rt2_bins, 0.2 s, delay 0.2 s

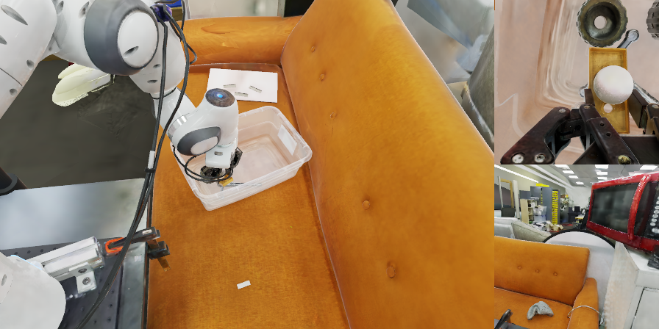R 360 435 102, -4 5 -100, 85 53 0, 39. Camera 360 -199 984, 7 60 -79, 99 -12 0

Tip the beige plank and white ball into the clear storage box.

0 128 125 126 123 127 130 255
